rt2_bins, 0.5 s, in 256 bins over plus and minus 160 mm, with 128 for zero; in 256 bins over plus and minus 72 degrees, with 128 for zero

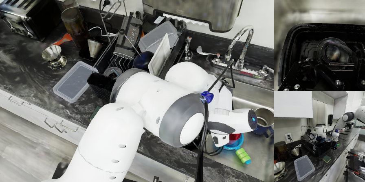R 484 -189 35, 11 64 -76, 99 -17 0, 76. Camera 50 -221 1046, 48 26 -83, 27 -95 -14

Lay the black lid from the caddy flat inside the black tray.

0 128 128 122 128 128 128 149
